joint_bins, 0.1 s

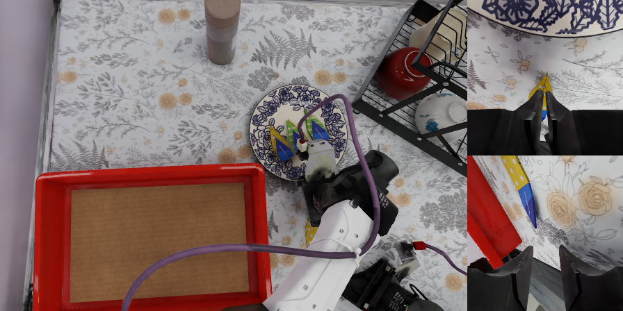R joints 58 67 14 11 2 93, 129 -38 31, 41 60 -68, -39 -56 -73, 32. L joints -46 124 98 -62 -4 -60, 271 8 29, 7 5 -100, 27 -96 -3, 5. Camera 294 213 723, 13 -5 -99, 2 -100 5

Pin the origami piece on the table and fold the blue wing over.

128 132 126 133 127 128 87 128 128 126 130 128 127 13
